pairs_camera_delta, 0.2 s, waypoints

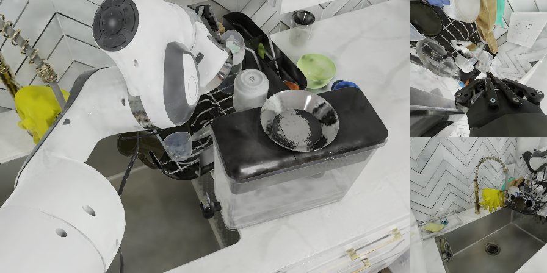R 29 -180 792, 40 -13 91, -5 -99 -12, 3. Camera 832, -1 -57 -82

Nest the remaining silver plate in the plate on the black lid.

position x=+1 y=-6 z=-8 rotation rx=-2.2 ry=+1.2 rz=-2.5 grip=-3
